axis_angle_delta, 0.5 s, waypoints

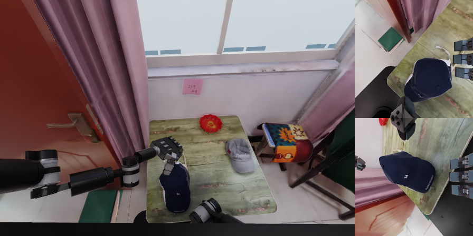R 266 -118 144, 86 45 -25, 48 -52 70, 110, tips -112 -42 143, -155 -167 133, -131 -189 133, -105 -208 125. L 451 63 275, -40 36 -84, 90 1 -43, 114, tips -111 41 144, -162 175 127, -136 196 130, -109 215 122. Base. Camera 43 -2 1144, 66 1 -75, 1 -100 0

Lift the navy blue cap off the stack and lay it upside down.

right position: 0.0 0.0 0.0; gripper: 10.9; thumb: 0.0 0.0 0.0; index: 0.0 0.0 0.0; middle: -0.1 -0.1 0.0; ring: 0.0 0.0 0.0
left thumb: -0.1 0.0 0.0; index: 0.0 0.0 0.0; middle: 0.0 0.0 0.0; ring: 0.0 -0.1 0.0
base: -0.1 1.9 1.2
